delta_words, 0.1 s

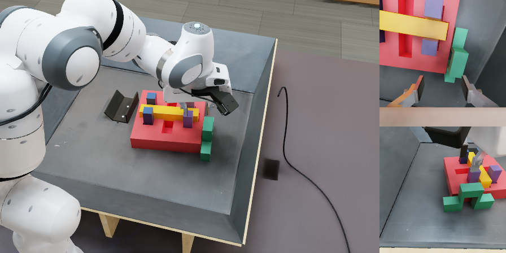R 23 916 876, 1 100 0, 100 -1 6, 61. Camera 1076, 0 75 66, 100 0 0

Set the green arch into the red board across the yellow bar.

R right 22 down 7 away 2 cw 6 tipleft 1 close 1
